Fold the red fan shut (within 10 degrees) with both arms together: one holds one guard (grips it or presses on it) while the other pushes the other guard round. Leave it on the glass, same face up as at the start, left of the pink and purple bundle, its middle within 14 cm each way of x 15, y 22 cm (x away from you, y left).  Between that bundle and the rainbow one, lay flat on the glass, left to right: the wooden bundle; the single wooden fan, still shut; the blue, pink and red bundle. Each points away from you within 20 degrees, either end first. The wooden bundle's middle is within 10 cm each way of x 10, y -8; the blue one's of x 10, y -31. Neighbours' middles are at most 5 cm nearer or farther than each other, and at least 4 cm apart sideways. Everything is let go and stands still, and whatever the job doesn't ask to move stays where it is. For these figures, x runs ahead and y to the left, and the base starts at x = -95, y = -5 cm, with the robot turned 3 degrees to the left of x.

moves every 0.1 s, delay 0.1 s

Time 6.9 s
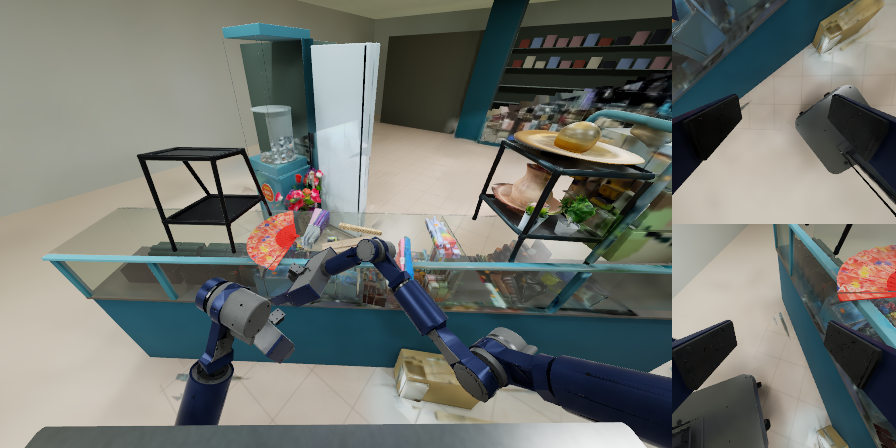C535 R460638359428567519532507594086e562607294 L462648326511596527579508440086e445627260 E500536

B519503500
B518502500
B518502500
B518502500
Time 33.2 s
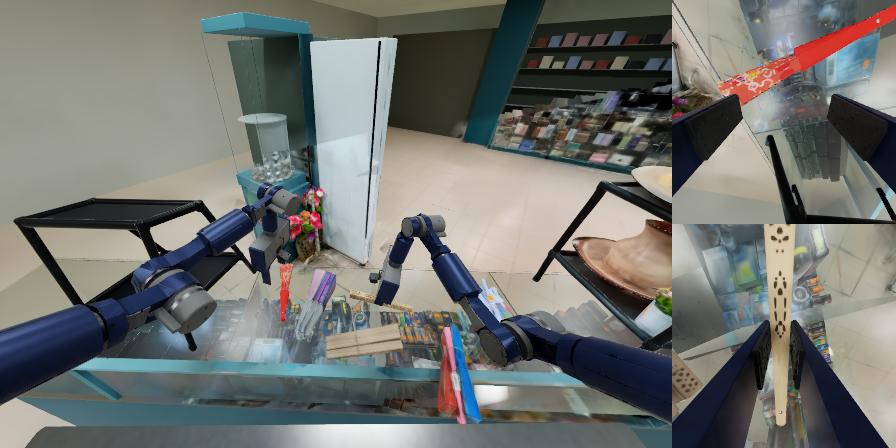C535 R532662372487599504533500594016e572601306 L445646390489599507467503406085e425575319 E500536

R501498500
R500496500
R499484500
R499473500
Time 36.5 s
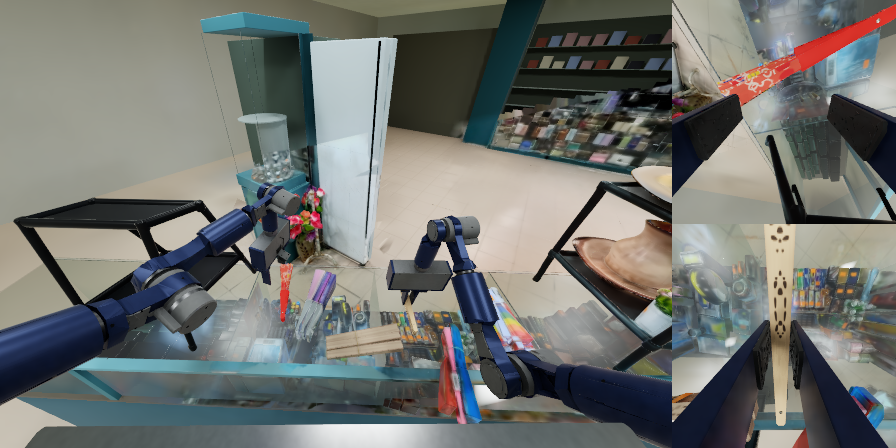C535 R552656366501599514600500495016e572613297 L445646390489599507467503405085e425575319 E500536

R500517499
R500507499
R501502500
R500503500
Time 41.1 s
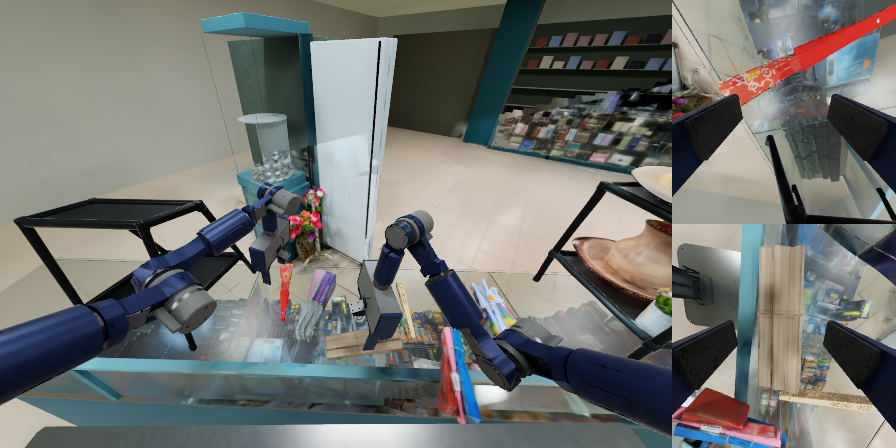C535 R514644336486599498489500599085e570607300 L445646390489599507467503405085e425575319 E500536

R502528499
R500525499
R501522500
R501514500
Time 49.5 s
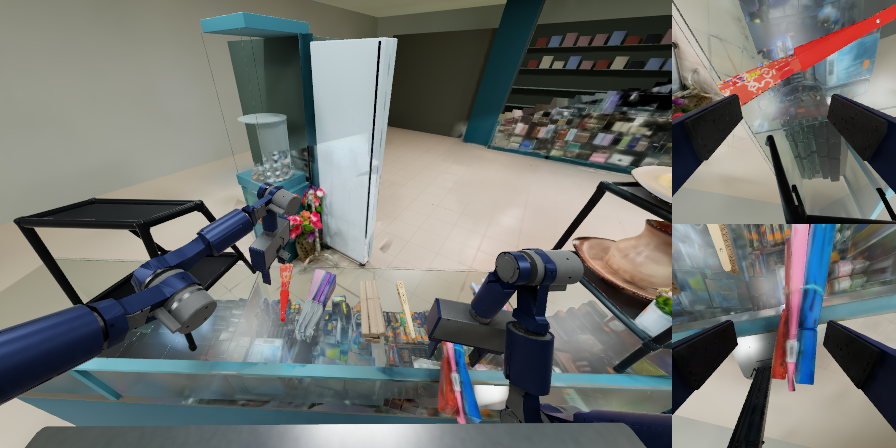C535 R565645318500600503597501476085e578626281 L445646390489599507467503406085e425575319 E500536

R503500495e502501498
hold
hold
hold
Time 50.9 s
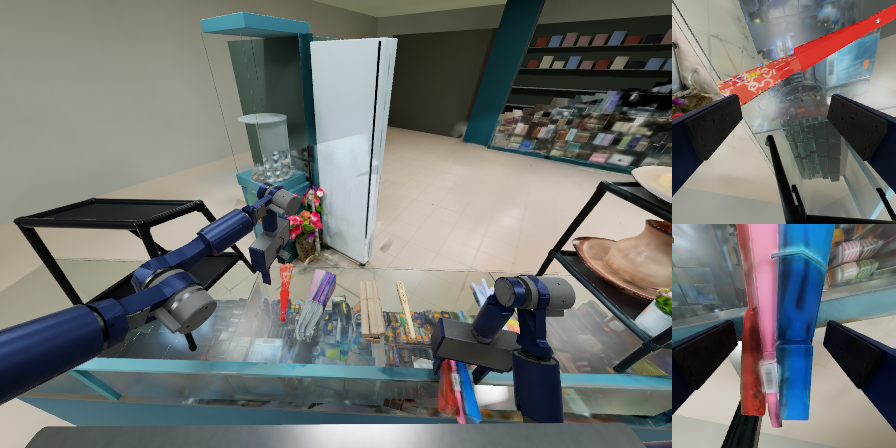C535 R569659315500600499597500476085e581633269 L445646390489599507467503406085e425575319 E500536

R500501500500500500460
R500500500500500500475
R500500499500500500482
R501500500500500500483
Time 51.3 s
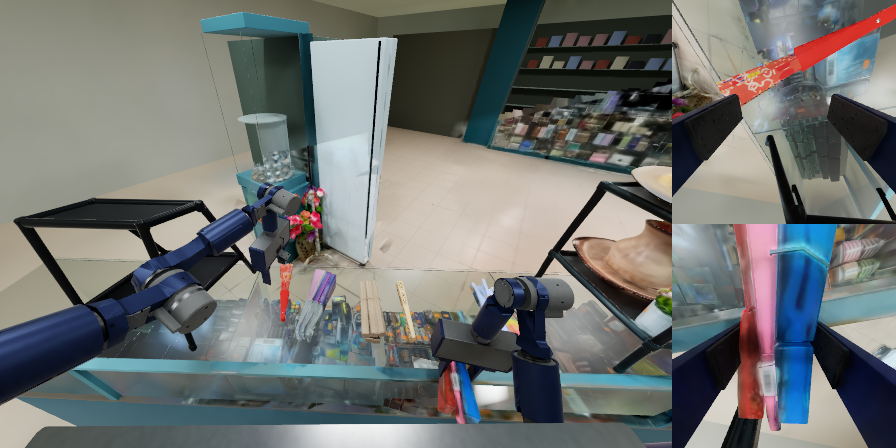C535 R569660315500600499597500476057e581633269 L445646390489599507467503406085e425575319 E500536

R500500500500500500482
R500498500
R500496500
R500484500
R500473500
R500482501
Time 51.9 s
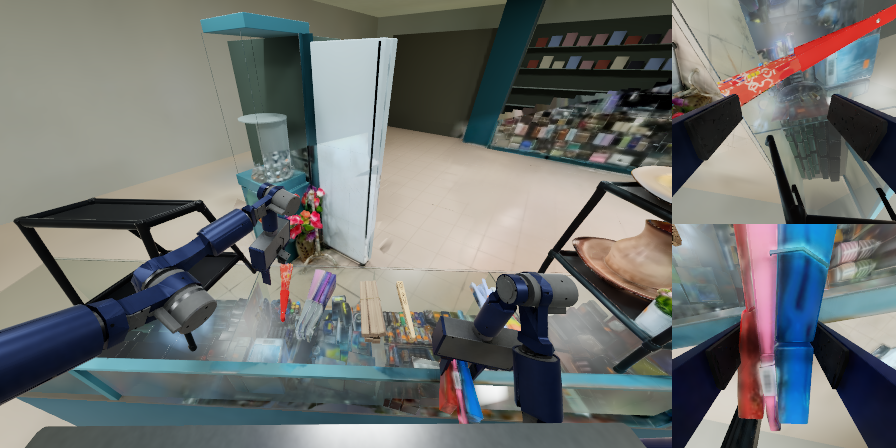C535 R569656315500600499597500476057e581632271 L445646390489599507467503406085e425575319 E500536

R500495501
hold
hold
R501500504e501499502
R503501513500499500490e502496508
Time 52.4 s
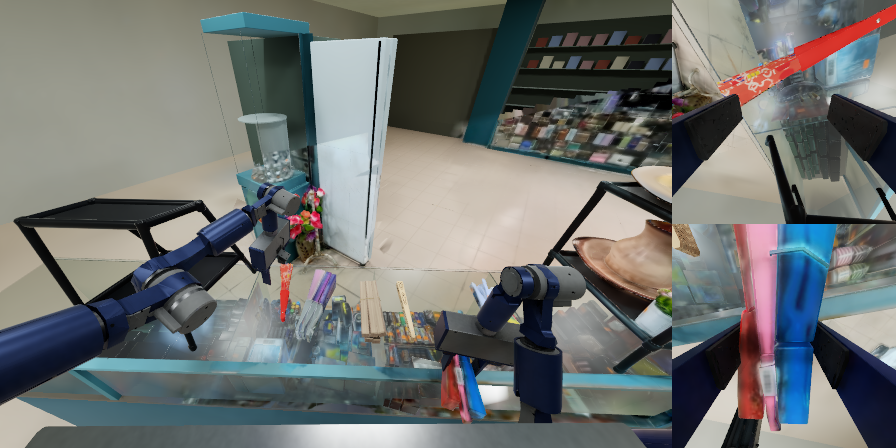C535 R569652316500600500597500476057e581630274 L445646390489599507467503406085e425575319 E500536

R505501526500497500490e504493515
R507501537500495499490e505489521
R510501545500494499490e507485526
R511500549500494500490e508482528
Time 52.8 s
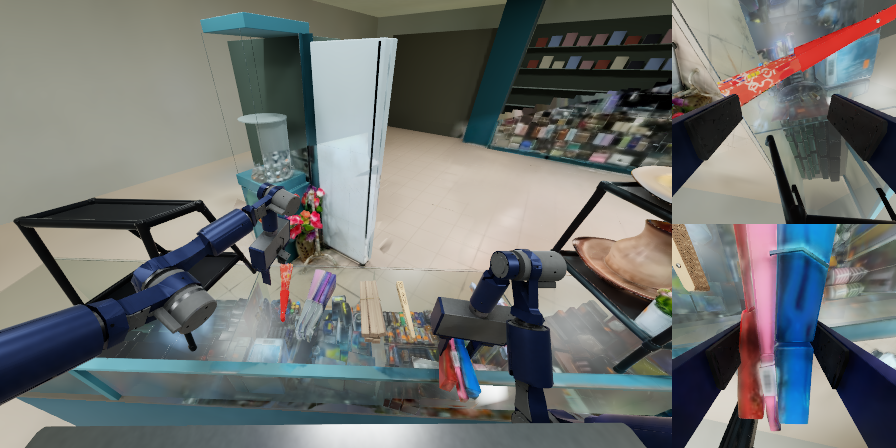C535 R571653325500600499598499480057e583628280 L445646390489599507467503406085e425575319 E500536

R512499549500495500490e508480528
R513498549501495500490e509478528
R513498545501495500490e509478526
R513498540500496500490e508478523
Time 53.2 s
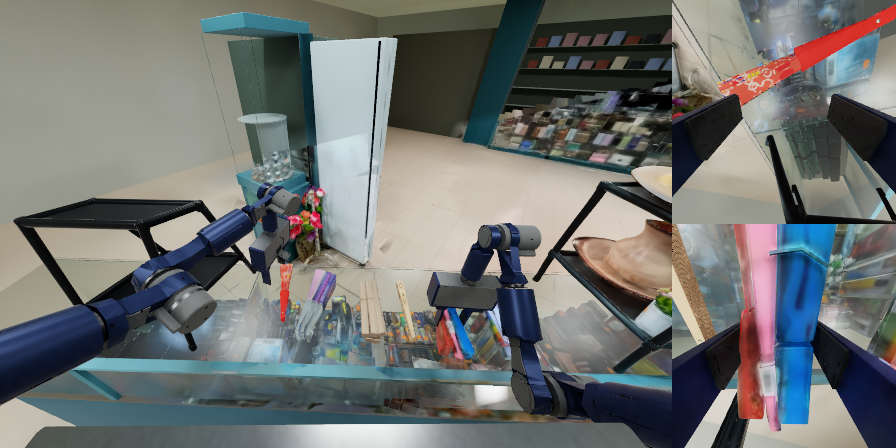C535 R577654348501600499599499489057e587618293 L445646390489599507467503406085e425575319 E500536

R510498532500496501490e506481519
R508497523e504485513
R505498514e503491508
R502499505e501496503
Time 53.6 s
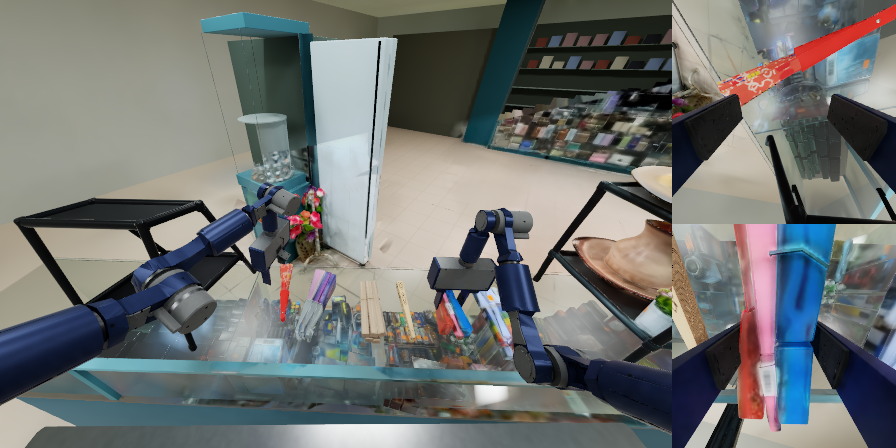C535 R581653360500600499600500494057e589611300 L445646390489599507467503406085e425575319 E500536

hold
hold
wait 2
R500512500
R500523500
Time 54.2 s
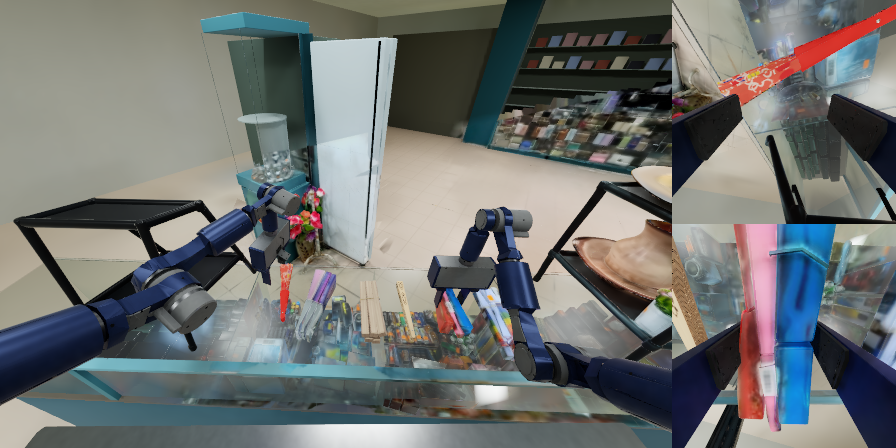C535 R582653361500600499600500494057e589611301 L445646390489599507467503406085e425575319 E500536

R500517499
R500506500
R500503500
R500503500
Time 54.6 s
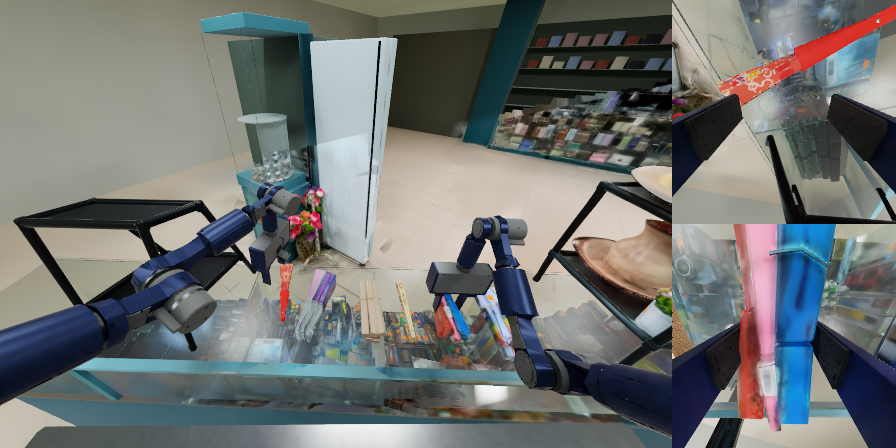C535 R582659361500600499600500494057e589613299 L445646390489599507467503406085e425575319 E500536

R500501500500499500524
R500500500500499500524
R500500500500500500511
hold
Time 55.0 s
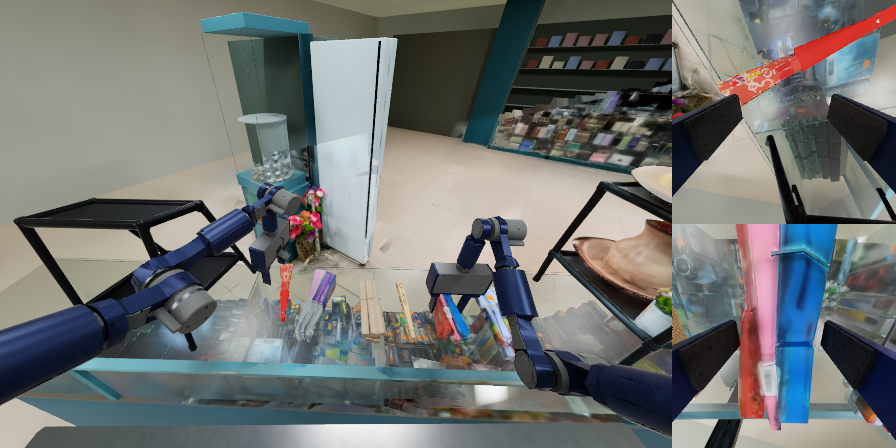C535 R582660361500600499600500495080e589613298 L445646390489599507467503406085e425575319 E500536

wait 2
R500485500
R500470500
R500465501
R500465501
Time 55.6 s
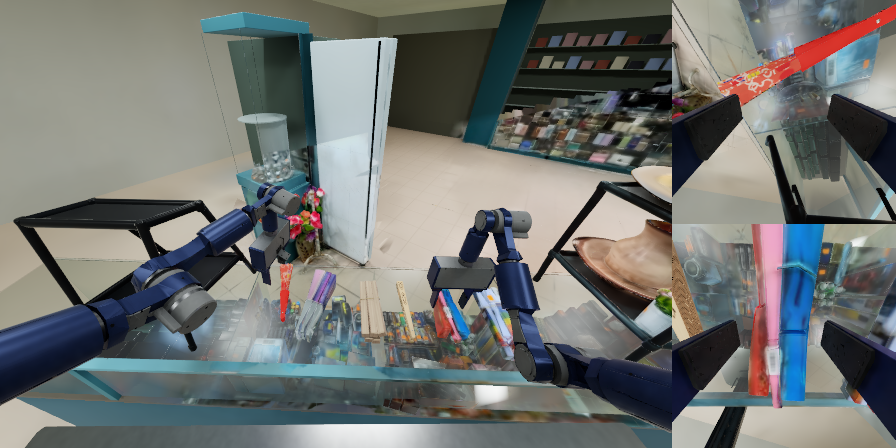C535 R582652361500600499600500495080e589610301 L445646390489599507467503406085e425575319 E500536

R500464501
R500465500
R500479500
R500495501
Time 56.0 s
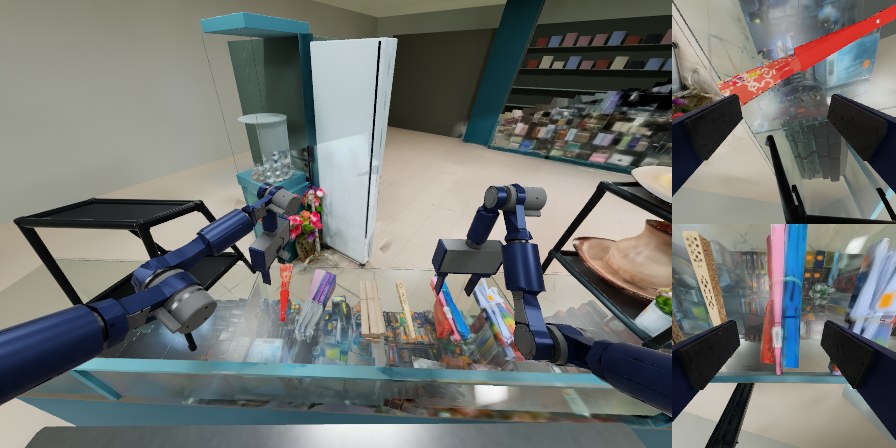C535 R582638362500600500600500494080e590604306 L445646390489599507467503406085e425575319 E500536

hold
hold
hold
hold
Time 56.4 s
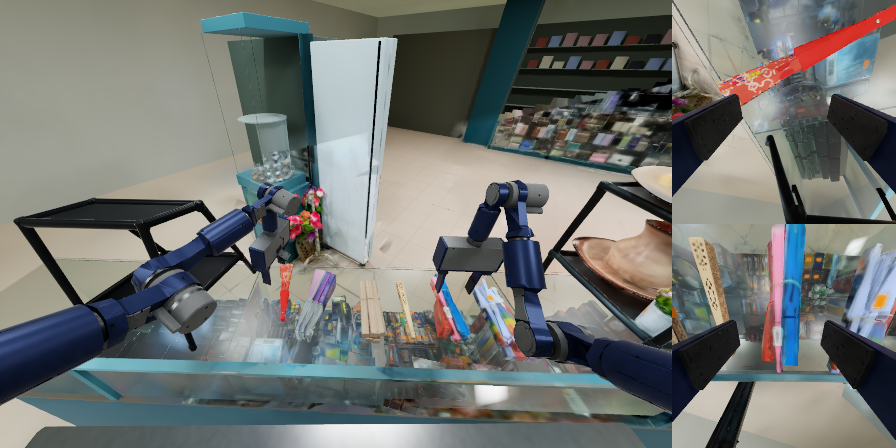C535 R582637362500600500600500494080e590603307 L445646390489599507467503406085e425575319 E500536

hold
hold
hold
hold
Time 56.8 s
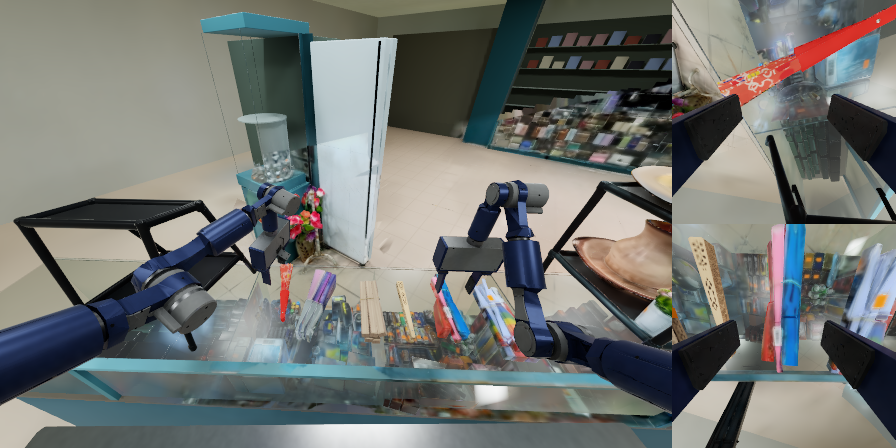C535 R582637362500600500600500494080e590603307 L445646390489599507467503406085e425575319 E500536

hold
hold
hold
hold
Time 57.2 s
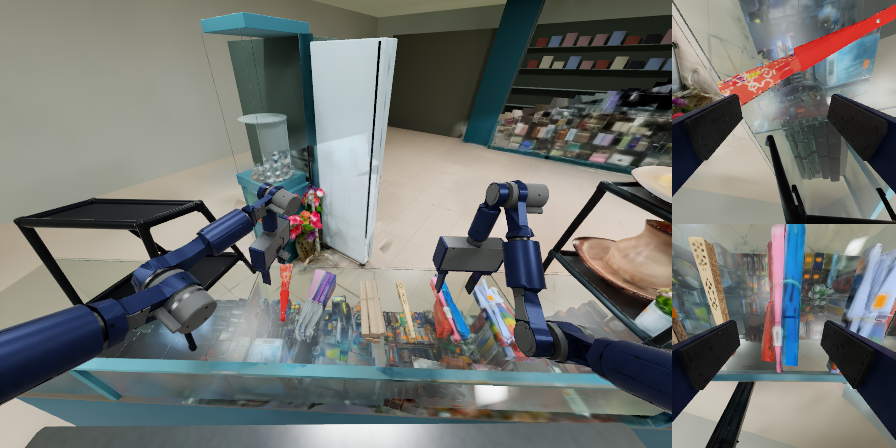C535 R582637362500600500600500494080e590603307 L445646390489599507467503406085e425575319 E500536

hold
hold
hold
hold
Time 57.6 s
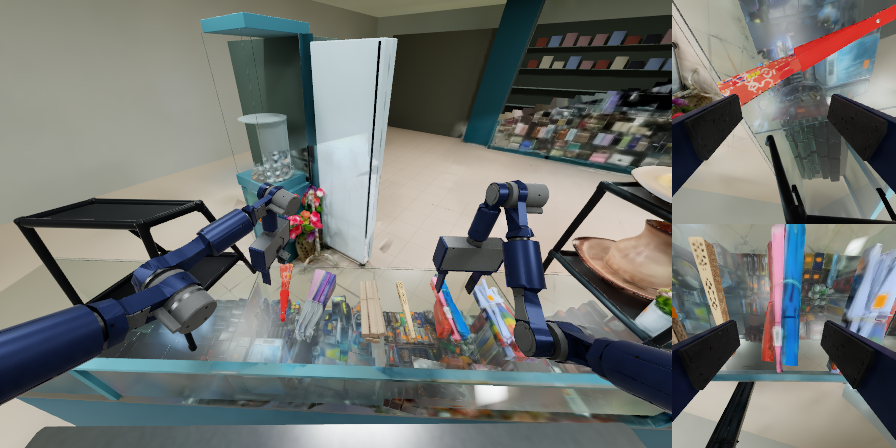C535 R582637362500600500600500494080e590603307 L445646390489599507467503406085e425575319 E500536

done
